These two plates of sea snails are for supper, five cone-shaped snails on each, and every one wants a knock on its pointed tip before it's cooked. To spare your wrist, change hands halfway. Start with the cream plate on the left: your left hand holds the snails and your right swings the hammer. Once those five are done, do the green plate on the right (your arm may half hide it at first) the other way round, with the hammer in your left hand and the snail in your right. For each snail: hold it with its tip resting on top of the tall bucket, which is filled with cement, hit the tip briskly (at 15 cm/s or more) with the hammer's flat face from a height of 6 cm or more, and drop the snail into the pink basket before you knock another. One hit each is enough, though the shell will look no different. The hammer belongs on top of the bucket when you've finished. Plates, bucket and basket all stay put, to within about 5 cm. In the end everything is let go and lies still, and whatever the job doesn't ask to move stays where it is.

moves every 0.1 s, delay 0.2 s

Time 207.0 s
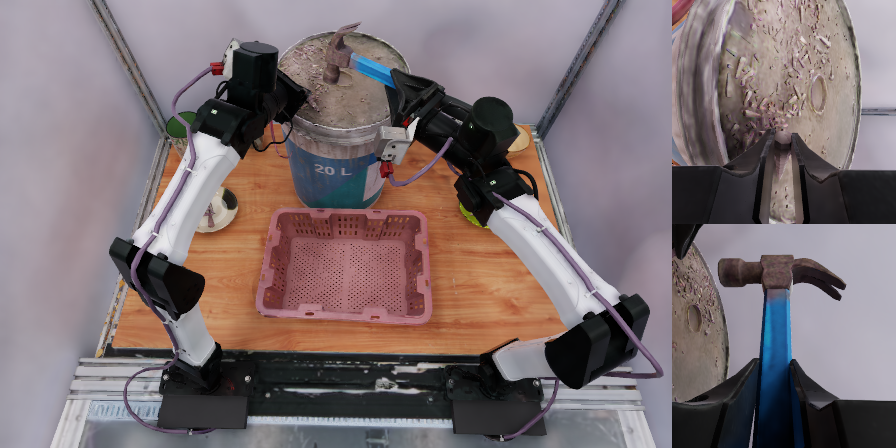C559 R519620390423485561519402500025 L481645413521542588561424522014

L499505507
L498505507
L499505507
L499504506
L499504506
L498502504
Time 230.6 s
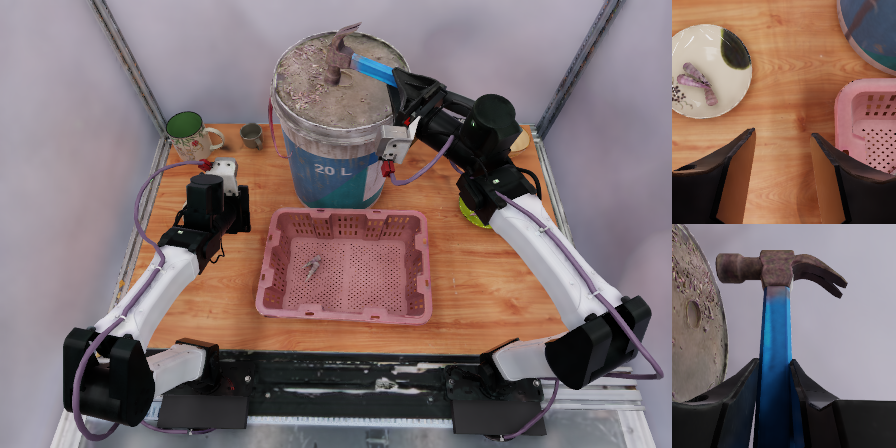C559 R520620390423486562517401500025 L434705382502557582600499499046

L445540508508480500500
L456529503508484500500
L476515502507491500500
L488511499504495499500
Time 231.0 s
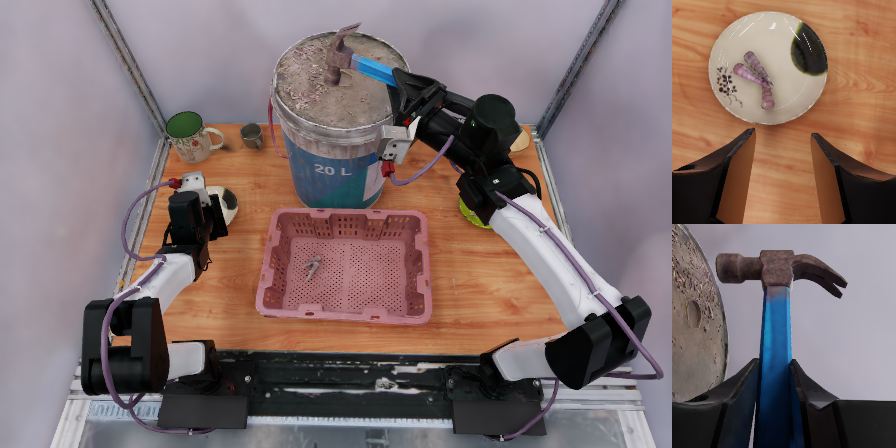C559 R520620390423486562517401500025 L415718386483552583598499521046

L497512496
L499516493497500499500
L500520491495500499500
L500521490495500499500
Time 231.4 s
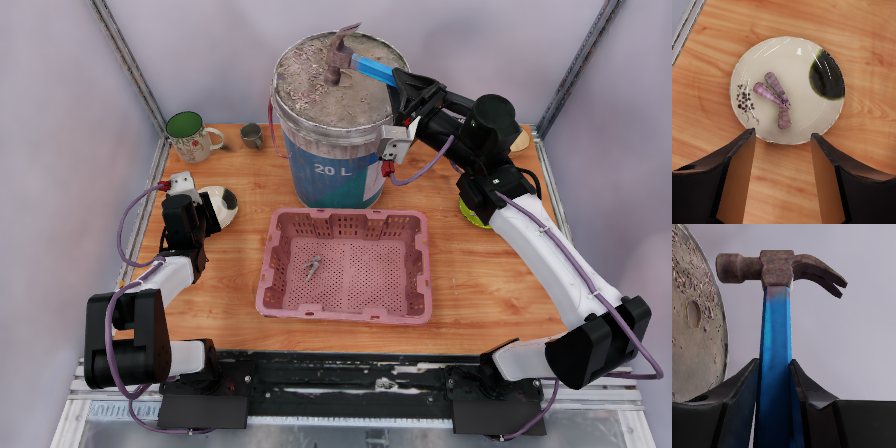C559 R520620390423486562517401500025 L412715388479545587597497525046

L500520491494500499500
L500515493496500499500
L500506497
L501502498
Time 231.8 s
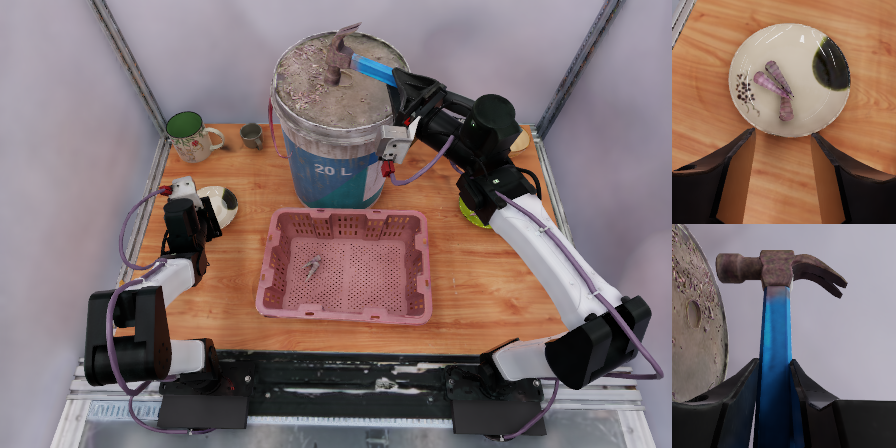C559 R520620390423486562517401500025 L412720386479549585597498526046

hold
hold
hold
L499504512498501500486
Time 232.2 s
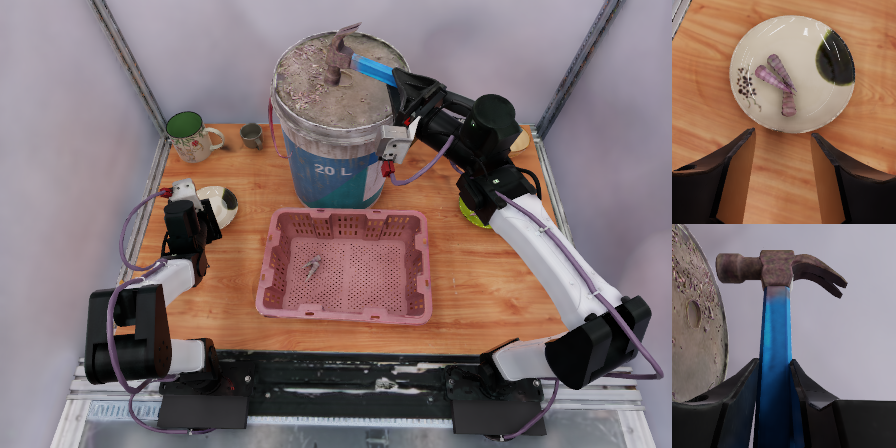C559 R520620390423486562517401500025 L412721385479549584597498526046

L498509523495501500486
L497519533492501499489
L496518542493502499500
L497515533494502500500
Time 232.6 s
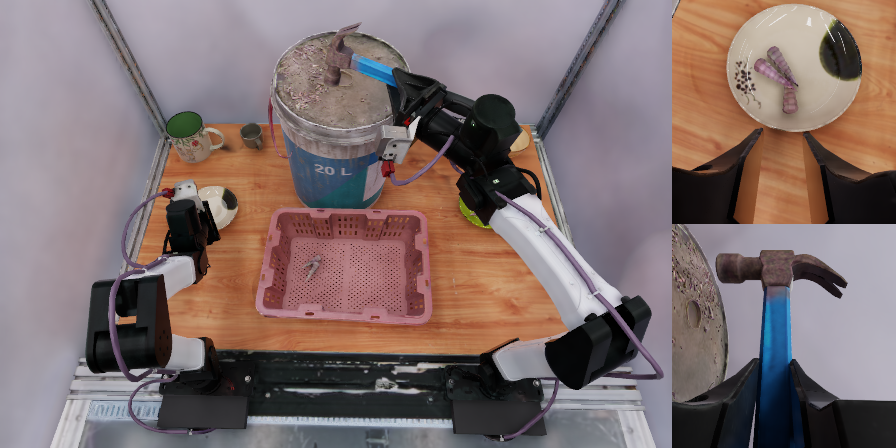C559 R520620390423486562517401500025 L412727388479556580596499526033

L499516522495502500500
L500513512496501500500
L501510511497501500500
L501506512498501500495
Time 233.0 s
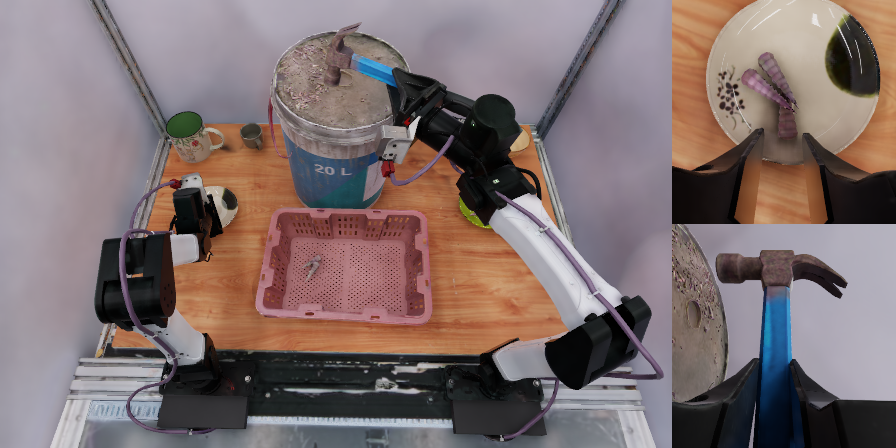C559 R520620390423486562517401500025 L411735393480563575596500526033

L501508509497502500500
L501506506497502500500
L501504504497502500500
L502504502497502500500
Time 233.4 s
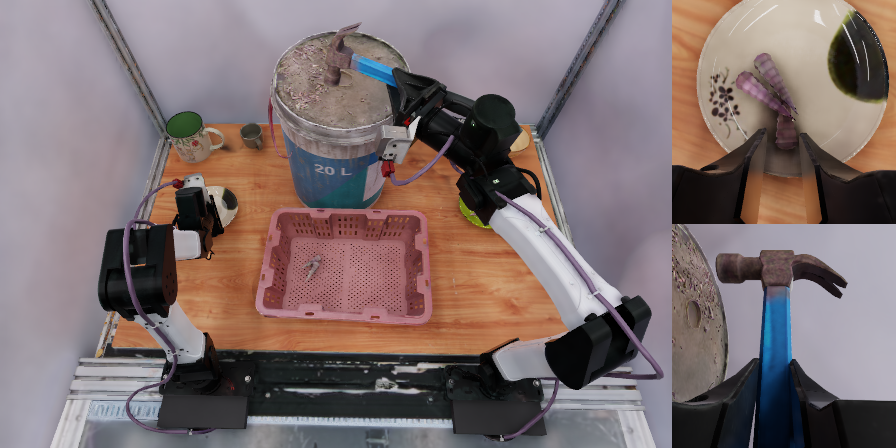C559 R520620390423486562517401500025 L411737395480563575597500526028

L502503502497501500500
L502503502497501500500
L502503502497501500500
L501503502497502500500
L502503500
L502502499
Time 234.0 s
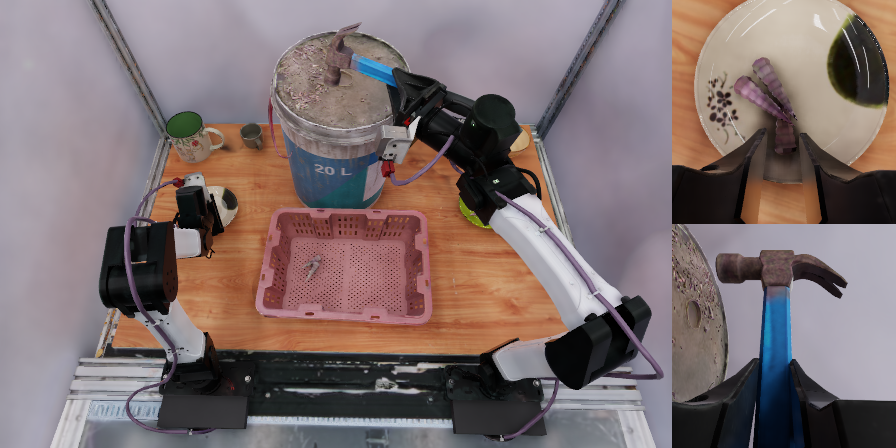C559 R520620390423486562517401500025 L410737396480564574597500526028

L501502498
L501502498
L501501499
L501502499
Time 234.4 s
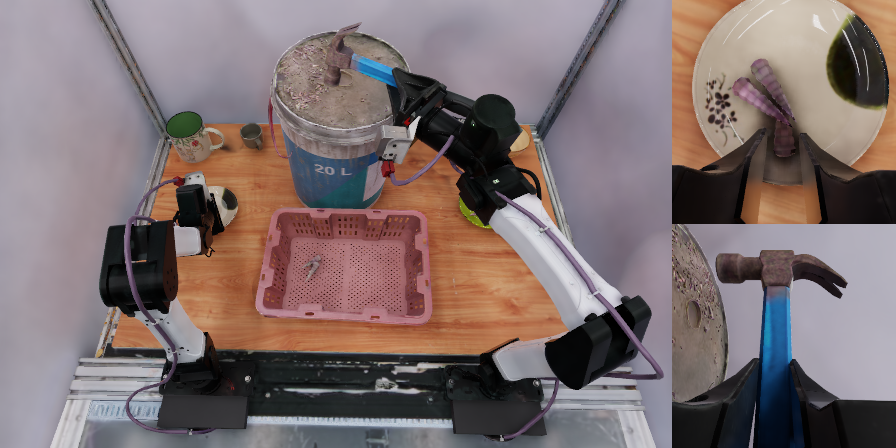C559 R520620390423486562517401500025 L411737396480564574597500526028

L501502498
L501501498
L501501498
L501502498
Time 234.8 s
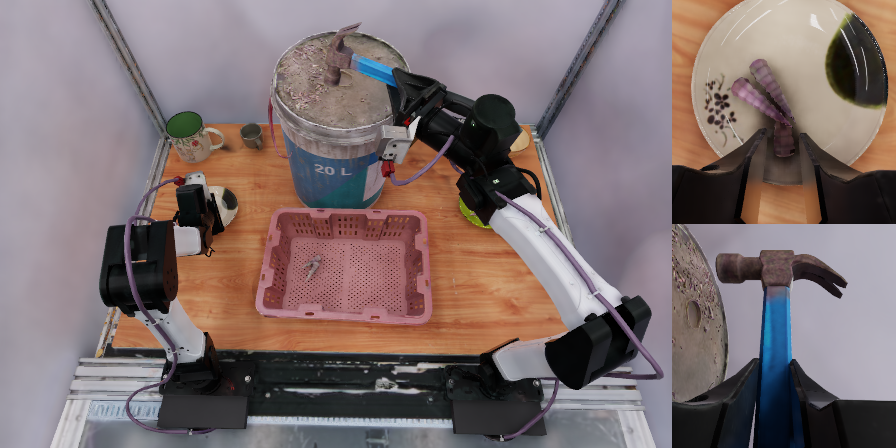C559 R520620390423486562517401500025 L411737396481564574597501525028

L501501498500500500473
L501501498500500500473
L499500498500499501482
L498501498499498501487
L498501498500498501487
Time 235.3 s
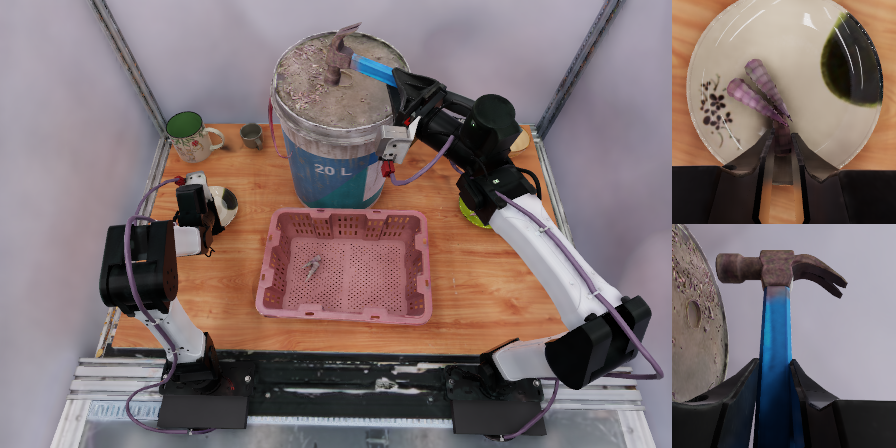C559 R520620390423486562517401500025 L411737396482565574597500524014

L498501498499498501487
L498500498
L498500498
L498500498
L497501498
L498501498
L497501498
L498501498
L497500498
L498500498
L498500498
L500500499
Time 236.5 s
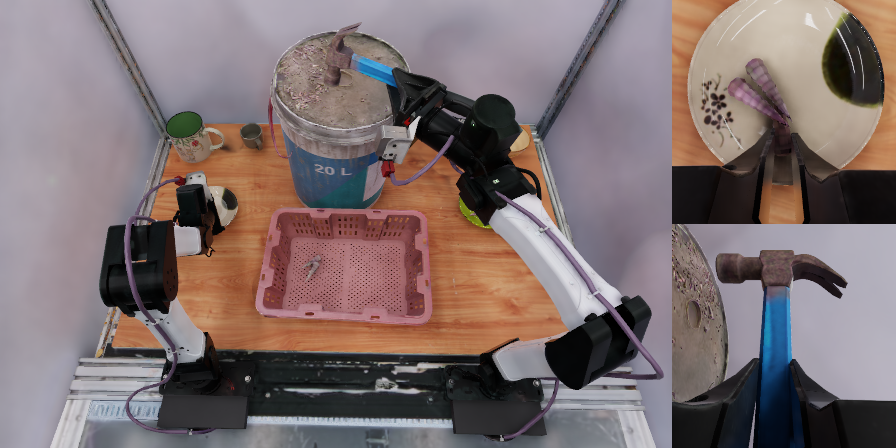C559 R520620390423486562517401500025 L411737396481565574597500525014

hold
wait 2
L502496495501501500490
L503491490502501500490
L505488485504502500490
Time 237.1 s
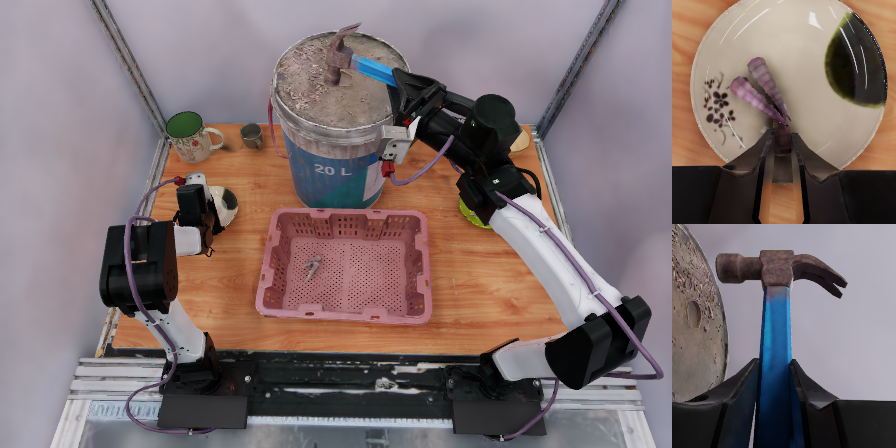C559 R520620390423486562517401500025 L411737396480565573597501525014

L507484483506502500490
L507476488510503500490
L506469495512503500490
L508446509518507503490
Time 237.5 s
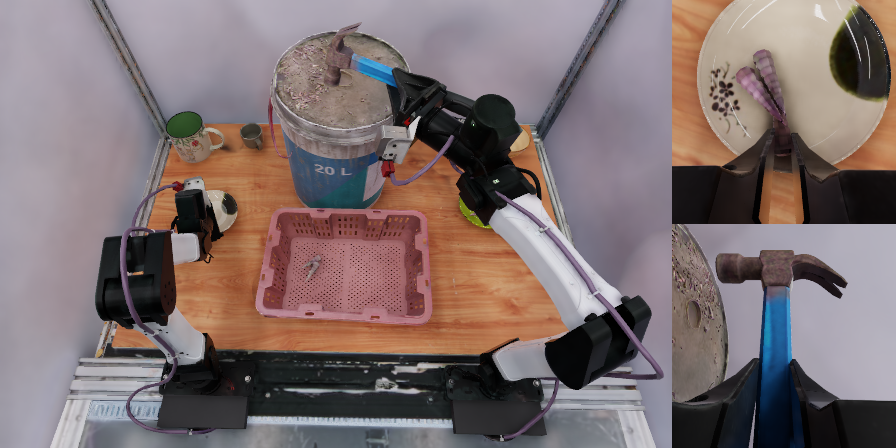C559 R520620390423486562517401500025 L411736389479566572596502526014

L509426521522511506490
L516411539520523514490
L523404553515534521490
L529397562512542527490
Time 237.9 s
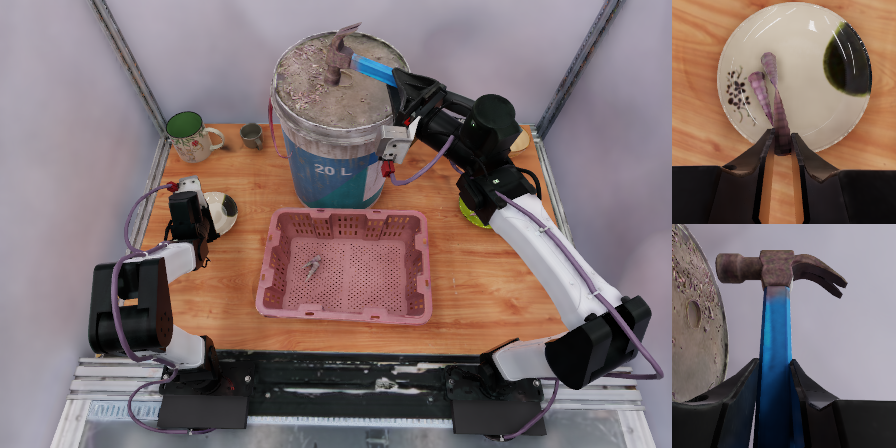C559 R520620390423486562517401500025 L411723388479559578597504523014

L533396558511546530490
L536404544509547532490
L539411535508547534490
L542410526510547534490
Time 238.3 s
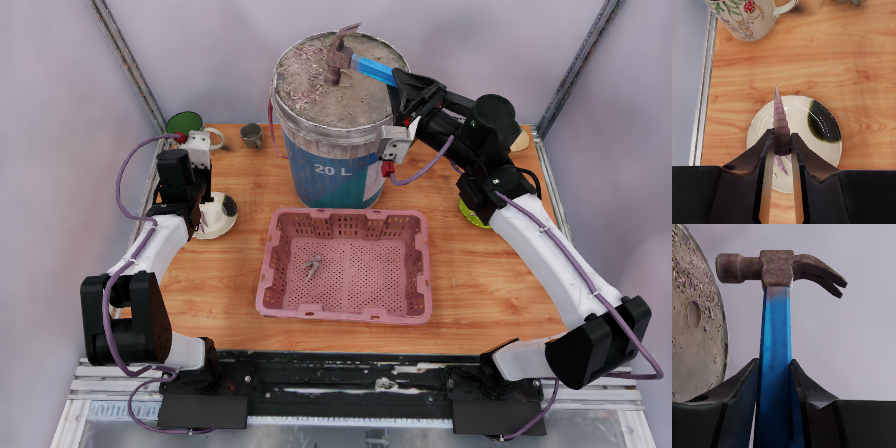C559 R520620390423486562517401500025 L417693404494548587595529490014

L544406521512547534490
L545403512515546534490
L546402505518546534490
L548405495520546534490
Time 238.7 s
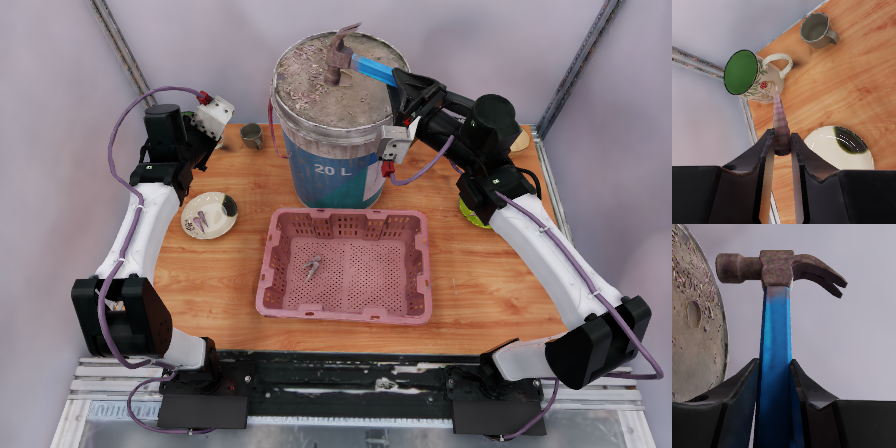C559 R520620390423486562517401500025 L426667410514546588572557460014

L550407488522546533490
L557413482525547534490
L564418479527548535490
L574438482529548534490
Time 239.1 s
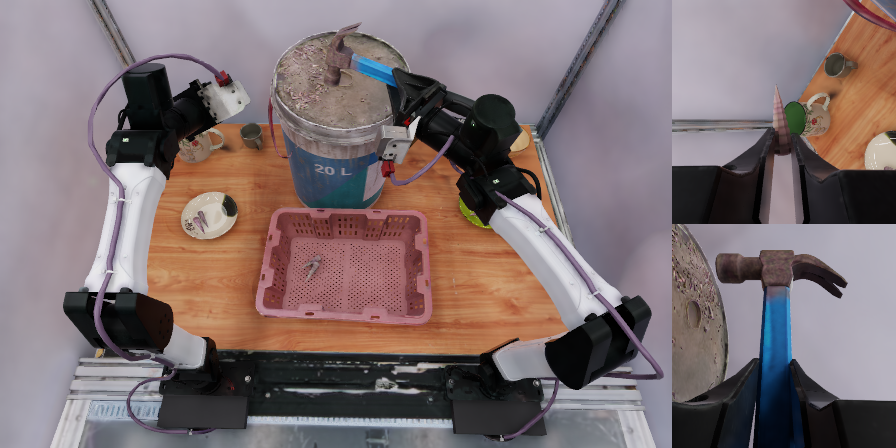C559 R520620390423486562517401500025 L436640407533540586532581450014

L580454488530547532490
L584483499528542528490
L585499509526537523490
L580508513525532518490
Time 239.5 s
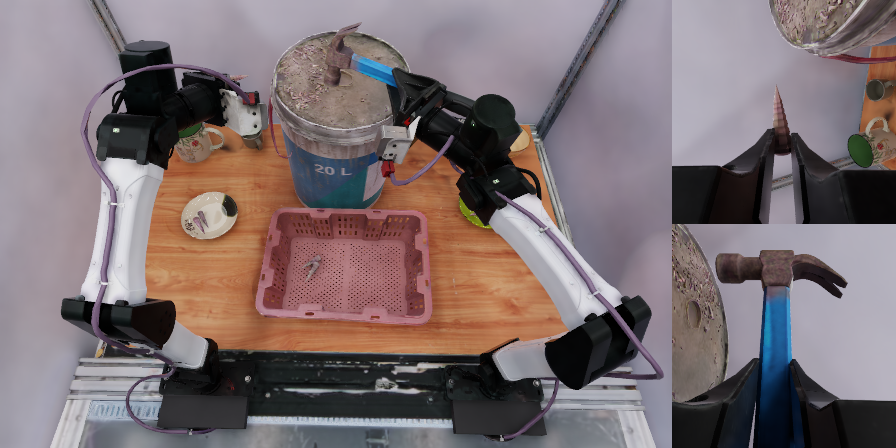C559 R520620390423486562517401500025 L456628402554539575485592463014

L574514514523528514490
L555515514518521508490
L538513512514515504490
L523508511511510500490
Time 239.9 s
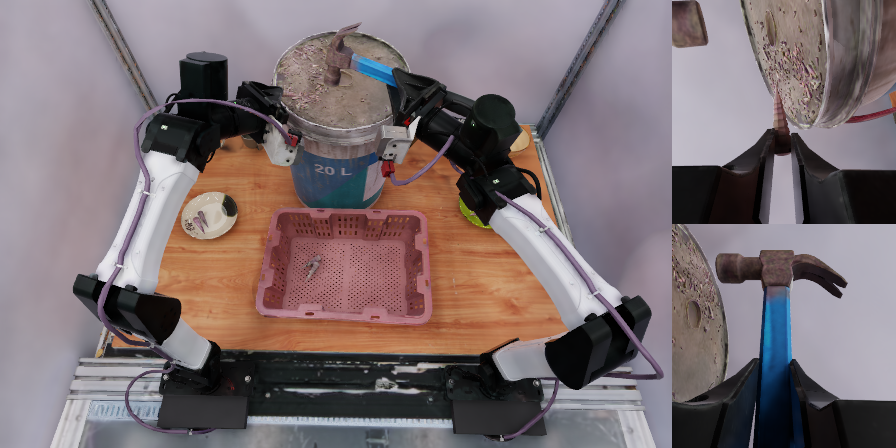C559 R520620390423486562517401500025 L477640402565545562459589477014

L516506509508507499490
L515502508507506497490
L514504506505506497490
L513504505504506497490
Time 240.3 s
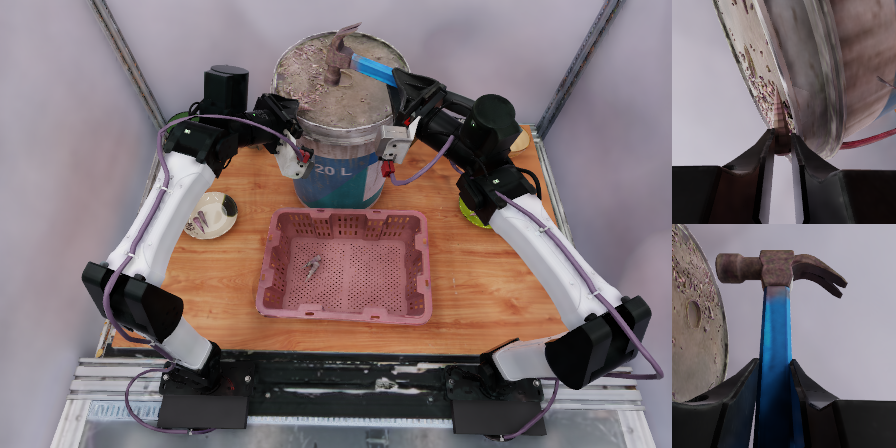C559 R520620390423486562517401500025 L479646404565547560455587481014

L513504503503505498490
L512504502502505498490
L512504501501505498490
L512504501501505498490
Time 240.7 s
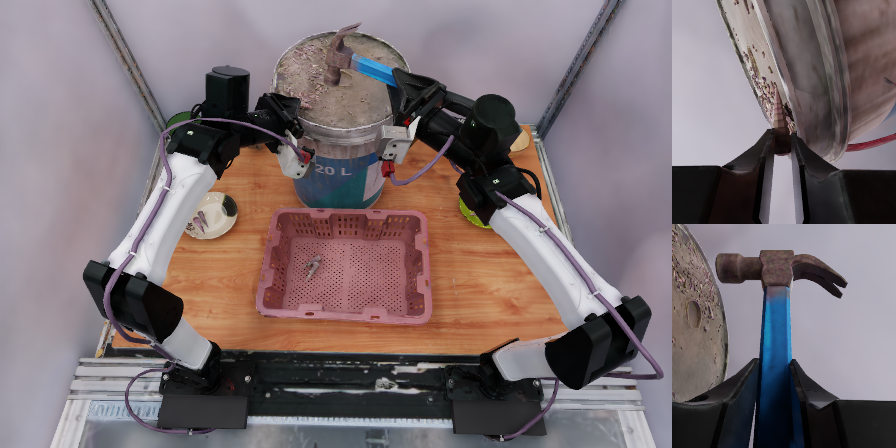C559 R520620390423486562517401500025 L480646405565545561455588483014

L512504501501505498490
L511504501501505498490
L510504500500504498490
L508503500500504498490
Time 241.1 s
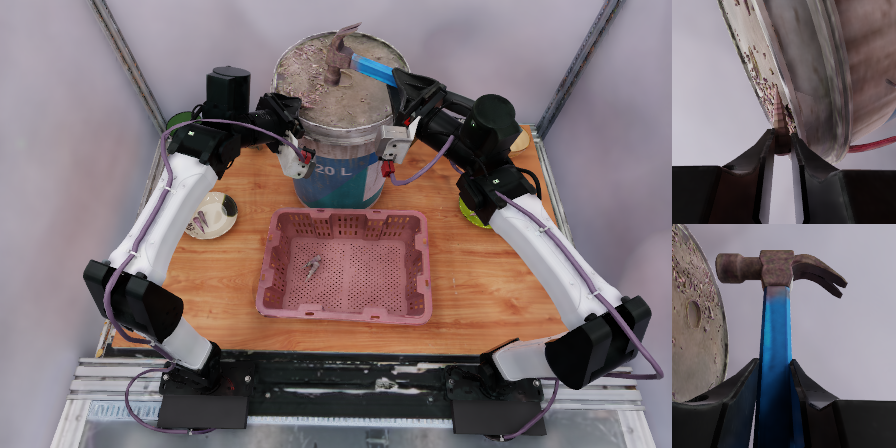C559 R520620390423486562517401500025 L481646405566544561455588485014

L506503499499503499490
L504503499
L502503500
L501503499
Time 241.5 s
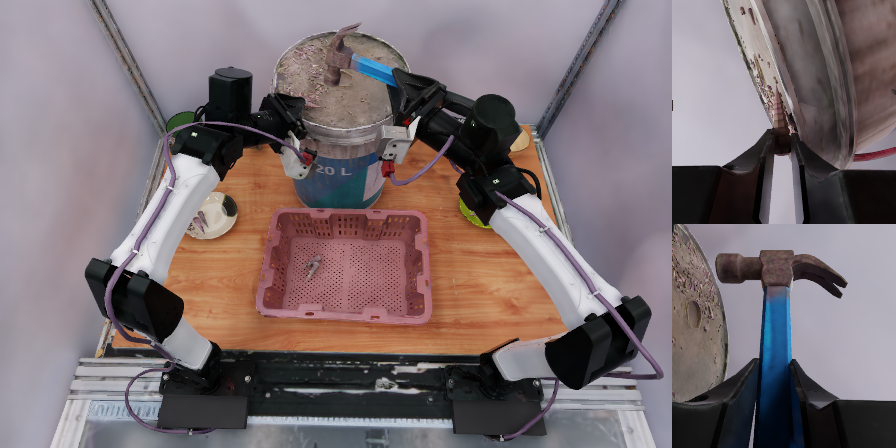C559 R520620390423486562517401500025 L482646405569543559456589487014

L500502499
L499502499
L499502499
L499502499
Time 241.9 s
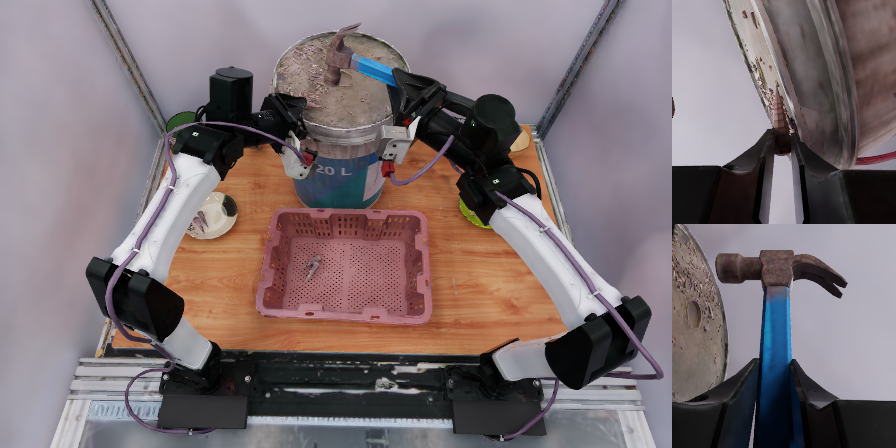C559 R520620390423486562517401500025 L483646405569542558456589487014

L499502499
L499502499
L499502499
L499502499
L499502499
R492496510 L499502499
R483492521500499500490
R484492520
R489492514
R496520505495500498490
R498539503492500496490
R496572507485500493490
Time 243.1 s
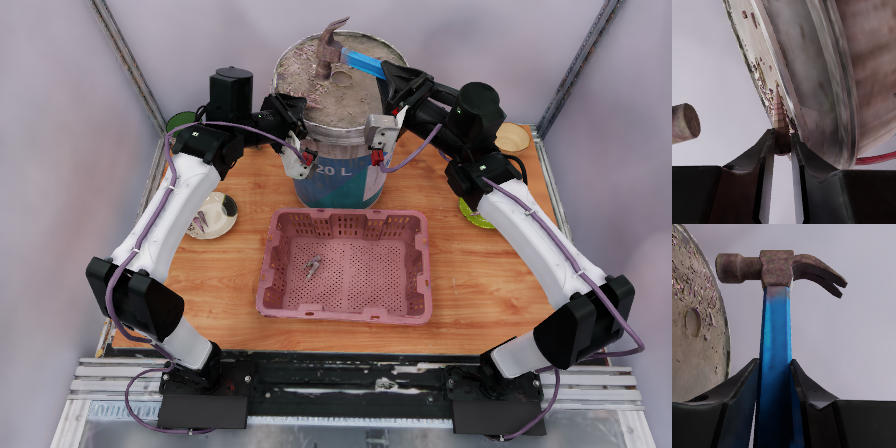C559 R515621396422488562516401502025 L483646405569542558456589487014

R494599509479500490490
R496573506484500492490
R497546503489499495490
R498506496495498497490
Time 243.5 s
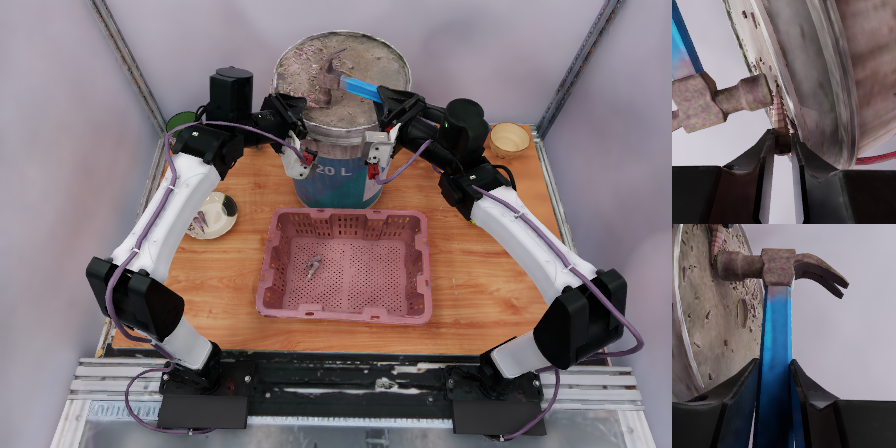C559 R515637398423496564513401509025 L483647405569542558456589487014

R500469492502498501490
R510451481506499503490 L500483501504500498490
R520436470510500505490 L500467501507500497490
R519444471510500505490 L489446491505496491490
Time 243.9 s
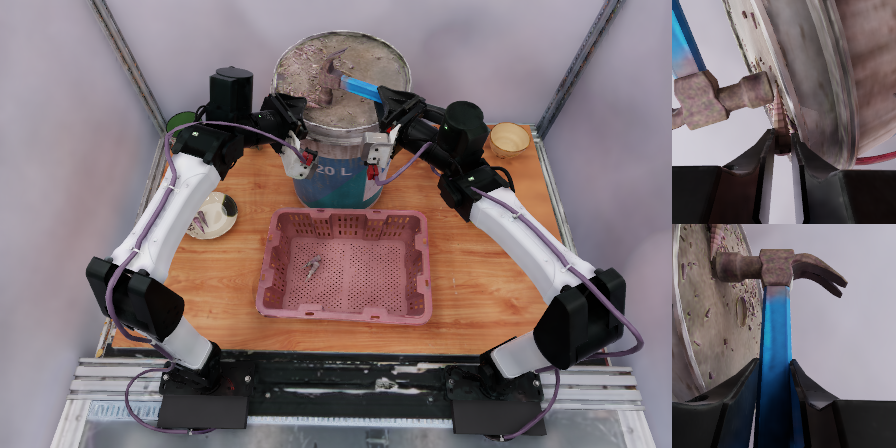C559 R515634398423496564513401509025 L483646405569543558456589487014

R516455475509500504490 L478428482502491485490
R510467484507500503490 L462420464494484477490
R506481493504500501490 L450415448487478471490
R505487497 L447431438479473468490
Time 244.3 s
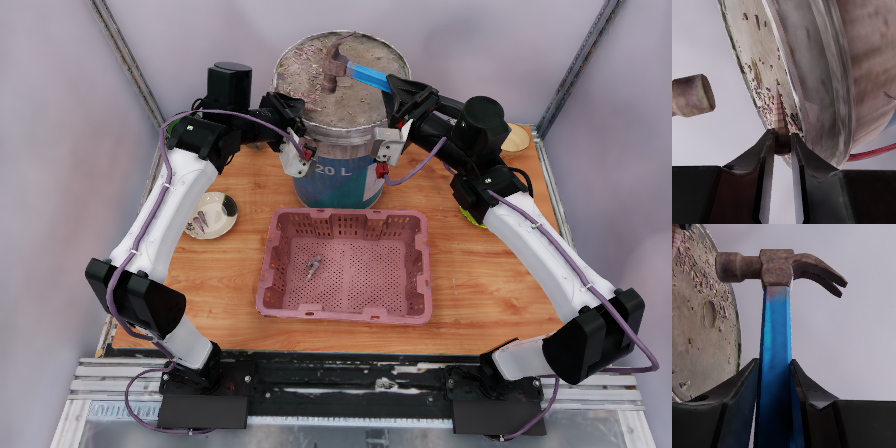C559 R518623391423489562516401502025 L481642401568547556461588475014

R505487497 L452448433474470466490
R505488497 L472479444469469466490
R504489497 L486505460465467467490
R503493497 L503528479464464469490
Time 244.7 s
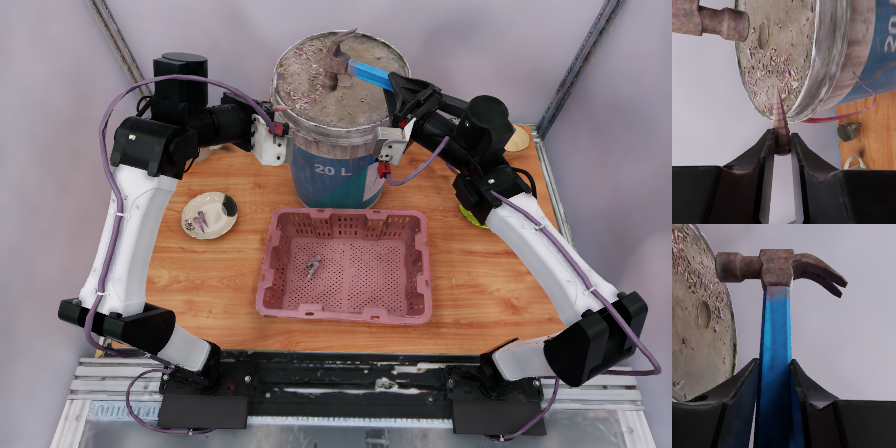C559 R519622391423488562516401502025 L468632382565548559492581442014

R501496497 L516545490464463471490
R501498498 L525554496467461474490
R501498498 L529550502474458475490
R501497498 L533543504482456476490
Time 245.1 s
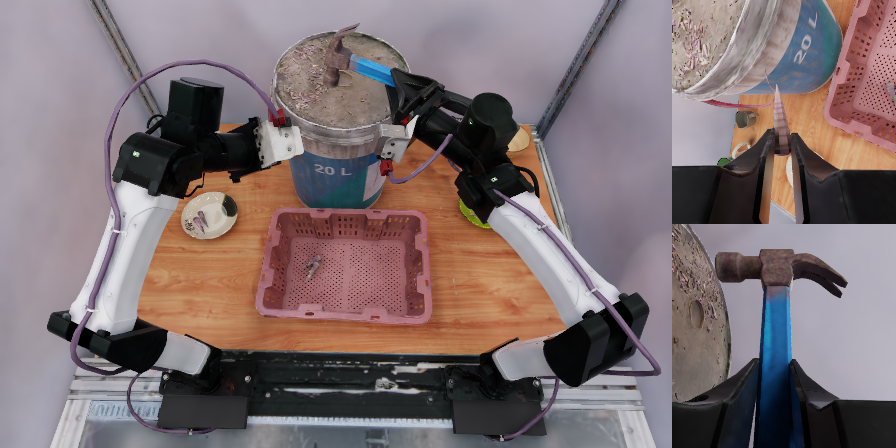C559 R519621391423488562517401501025 L471653371556567549526542413014

R501497498 L535538505488455476490
R501498499 L534536505494456477490
L534536506498457476490
L528537513505464478490
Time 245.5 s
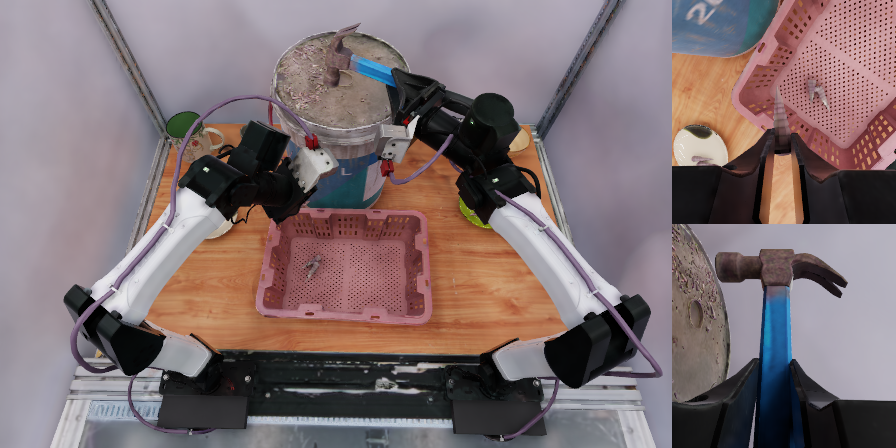C559 R520620390423487562517401500025 L479681363541581541557512419014

L525536519510470478490
L520522527515479480490
L520508532518485480490
L521484535520490480490
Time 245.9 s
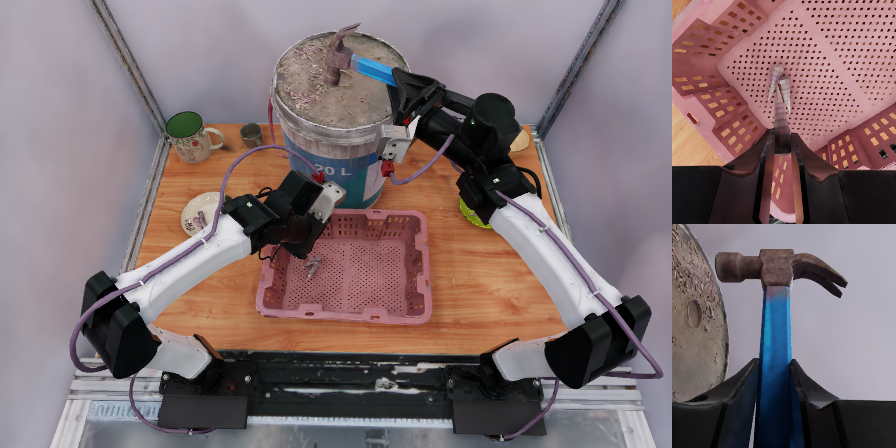C559 R520620390423487562517401500025 L481706355530586540577503436014

L522471535521493481490
L520465533520495483519
L518465531519496485519
L515468527517496486518
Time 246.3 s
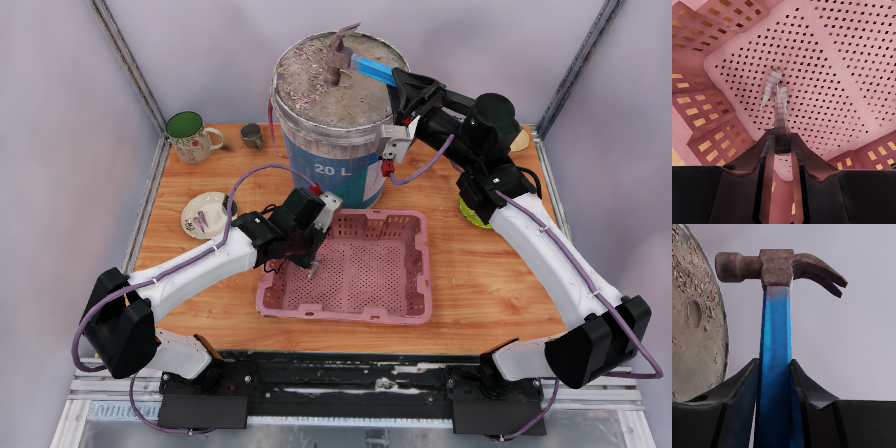C559 R520620390423487562517401500025 L483710357532583545580501441014

L514469526516496487500
L513471524515497488500
L513476522513498490500
L512483518510499492500
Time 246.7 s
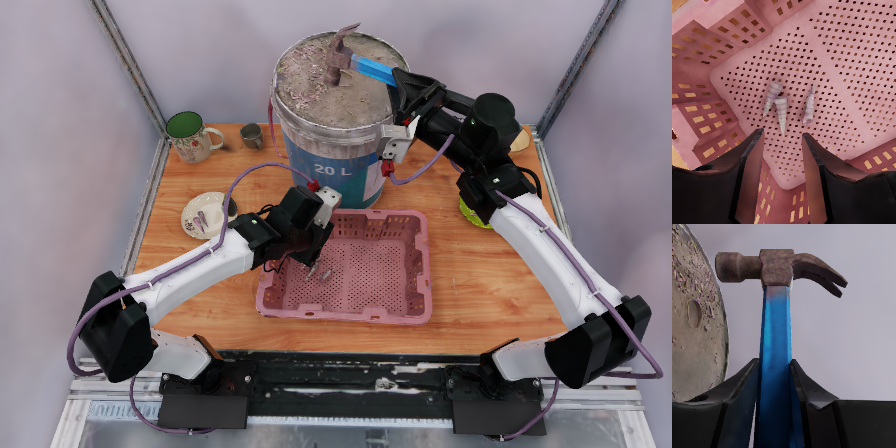C559 R520620390423487562517401500025 L484706359535579551581501442032

L496489522506495495500
L478491526502491498500
L450492531498484501500
L430492532494479504500
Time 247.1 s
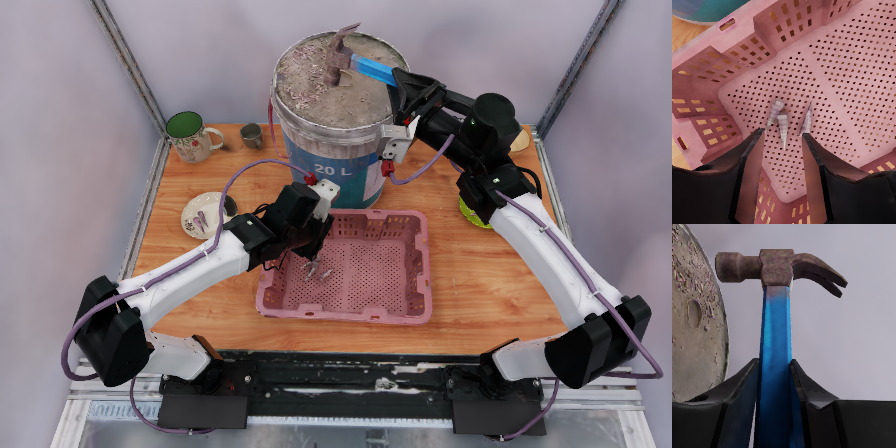C559 R520620390423487562517401500025 L483703364535575556584501446032

L419490526490476504500
L417486523489476504500
L418488522486473503514
L419496522483472502514
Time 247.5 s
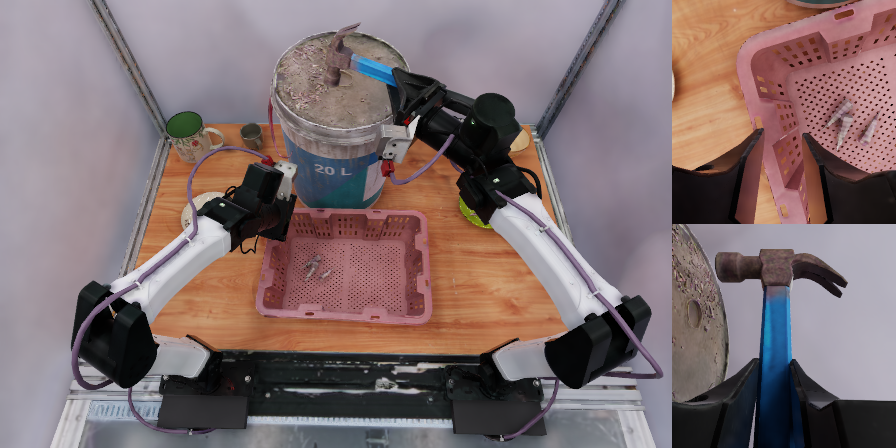C559 R520620390423487562517401500025 L457703374514580559596503474032

L423509526479469501510
L425518530477466500500
L432527534478464499500
L435533537480463499500
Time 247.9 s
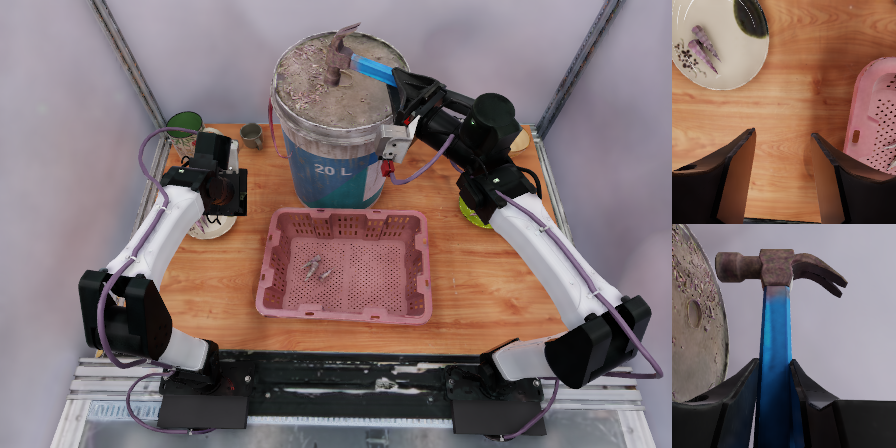C559 R520620390423487562517401500025 L430703383493589546600504508046

L438539531482464500500
L439541526484465501500
L450534516487472501500
L460526510490478501500
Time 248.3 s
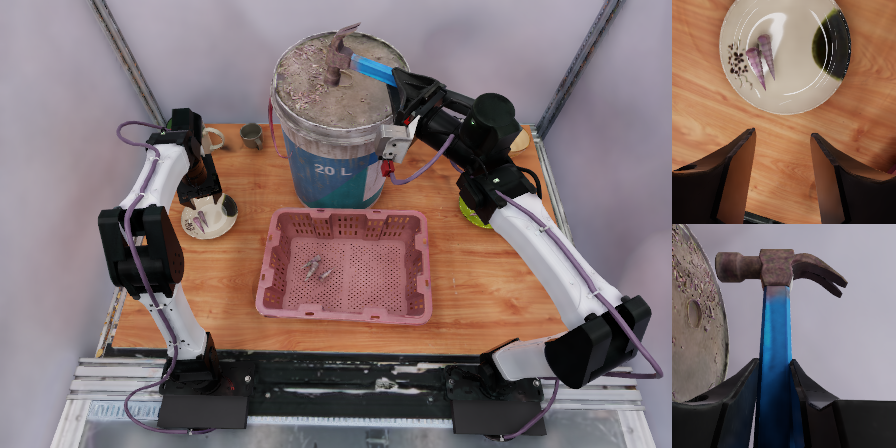C559 R520620390423487562517401500025 L410716395480595523590509542046

L478513503494487501500
L490503501496493501500
L496498500498497501500
L498497501
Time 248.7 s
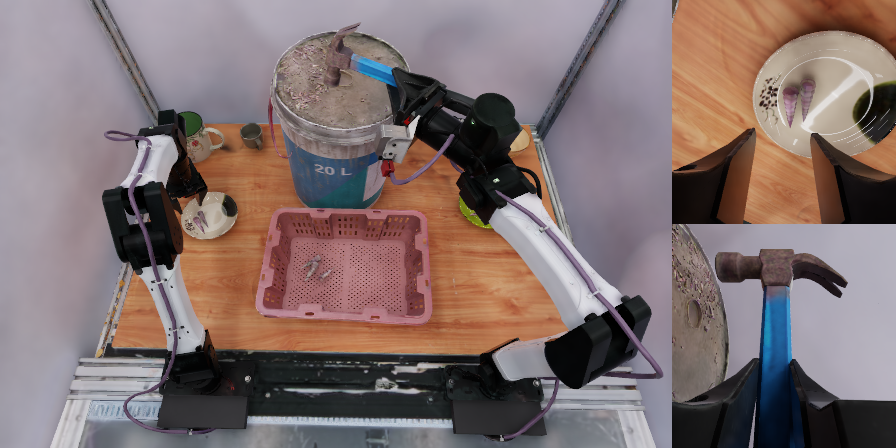C559 R520620390423487562517401500025 L401724397476596511582513556046

L498498501
L498498501
L498499501
hold
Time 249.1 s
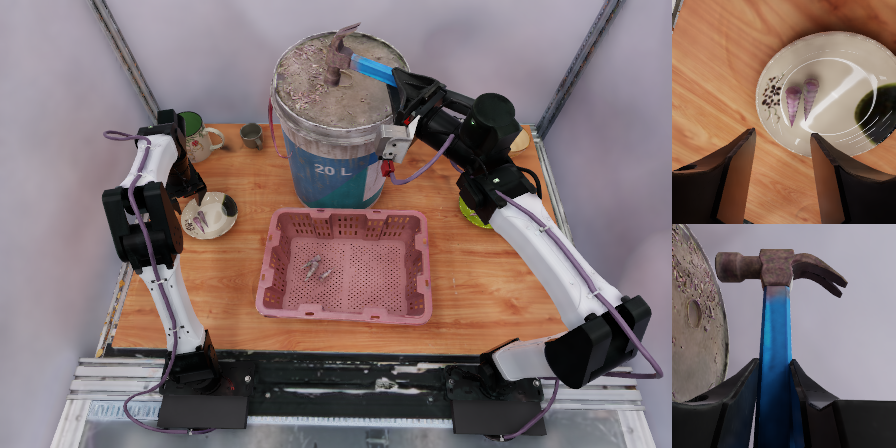C559 R520620390423487562517401500025 L400723397476596511581514557046

L499502499
hold
hold
hold
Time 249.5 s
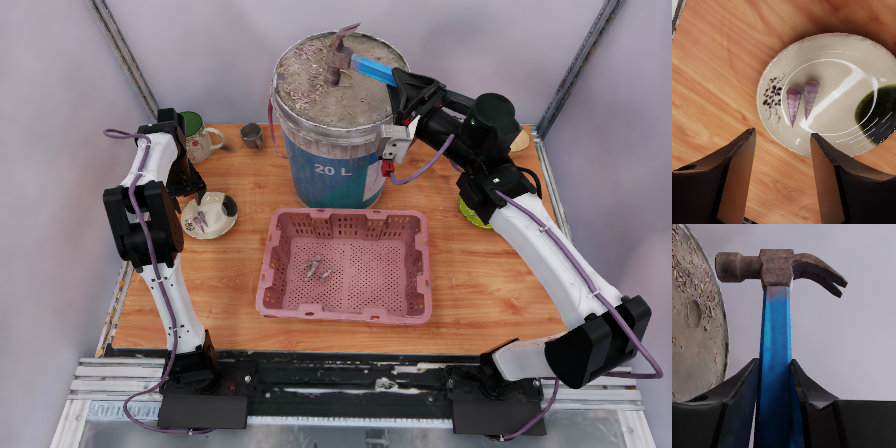C559 R520620390423487562517401500025 L400723397476597509581515557046

hold
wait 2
L503512493496501499478
L507525485491502498478
L507536484488502498484
